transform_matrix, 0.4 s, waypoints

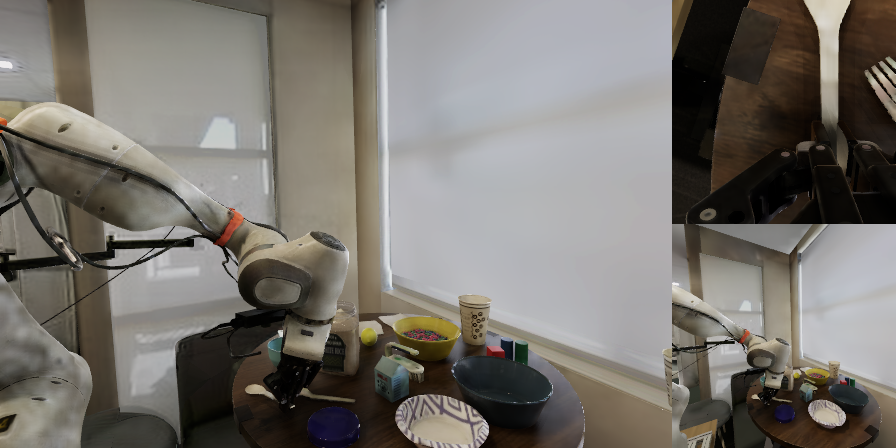R 358 50 22, -15 29 -95, 93 36 -3, 11. Camera 171 -555 413, 45 89 -7, 89 -45 -2
matrix: -0.328 0.933 -0.146 0.358 0.887 0.358 0.292 0.050 0.325 -0.034 -0.945 0.022; gripper: 0.011

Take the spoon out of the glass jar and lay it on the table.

matrix: -0.331 0.935 -0.127 0.357 0.878 0.354 0.321 0.052 0.345 -0.005 -0.938 0.017; gripper: 0.000
